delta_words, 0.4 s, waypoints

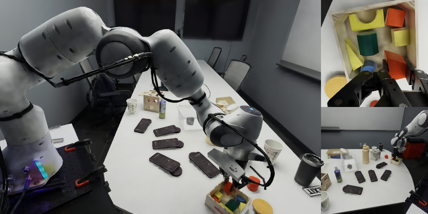R 297 578 494, 0 100 0, -51 0 86, 30. Camera 653, 1 43 90, 100 -3 0

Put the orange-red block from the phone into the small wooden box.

R right 6 up 2 away 2 tipaway 0 close 30
